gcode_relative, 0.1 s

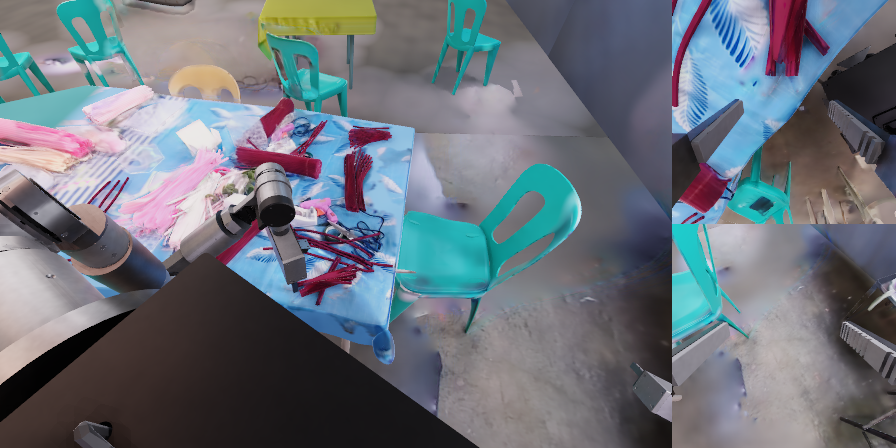R 651 -393 69, 73 0 -68, 0 -100 0, 92. L 395 362 99, -1 1 -100, -50 -86 0, 71. Base. Head 36 50. Camera 134 35 760, 52 38 -76, 58 -81 -1

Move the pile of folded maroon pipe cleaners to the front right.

T2 G91 G1 X0.0 Y0.0 Z0.0 A0.0 B0.0 C0.0 S69.8
M100 (base) 5.1 -0.1 -0.6
